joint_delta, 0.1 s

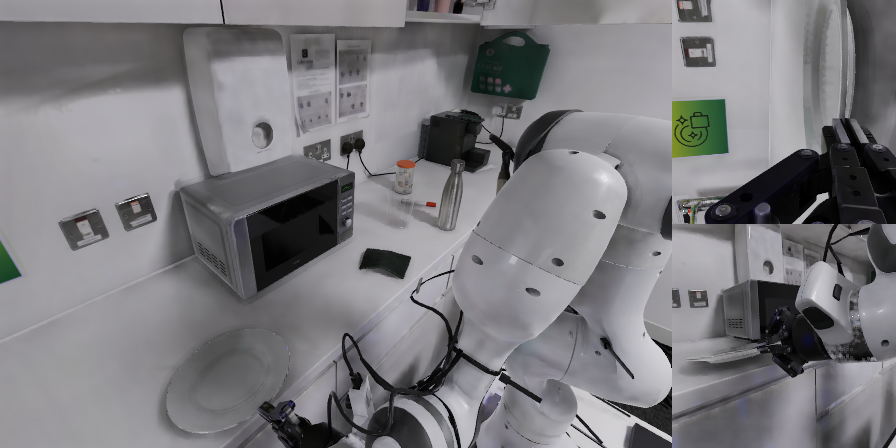R joints 104 -3 -32 -154 -105 112 60, 331 372 58, 97 9 -23, -23 -4 -97, 4. Camera 17 523 626, 60 -62 -51, -72 -70 0

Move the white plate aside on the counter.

R502554500521507532539496
